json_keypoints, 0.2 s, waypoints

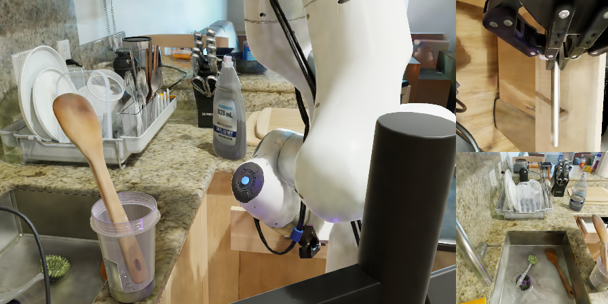R 317 -184 70, 22 -69 -69, 62 -45 64, 13. Camera -348 383 644, 83 -41 -39, -44 -90 0
{"arm": {"points": [290.8, -101.3, 152.7, 306.6, -177.1, 59.6, 326.9, -191.6, 80.5]}}

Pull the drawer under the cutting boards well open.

{"arm": {"points": [274.0, -88.9, 155.6, 288.7, -165.1, 63.5, 301.7, -174.4, 75.5]}}
